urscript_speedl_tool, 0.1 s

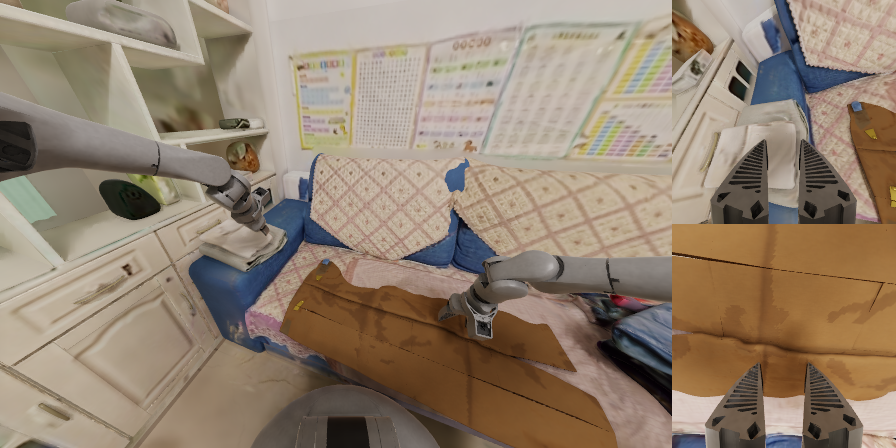R 426 655 426, 9 95 30, -96 1 28, 79. L -314 406 665, -17 74 65, 86 43 -26, 59. Base. Camera 705, 0 50 87, 100 0 0

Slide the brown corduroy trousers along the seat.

speedl(in_tool([0.010, 0.002, 0.002, 0.00, 0.00, 0.00]), a=5) # right
rq_move(85) # right
speedl(in_tool([0.000, 0.000, 0.000, 0.00, 0.00, 0.00]), a=5) # left
rq_move(127) # left
set_base([0.000, 0.000, 0.00])
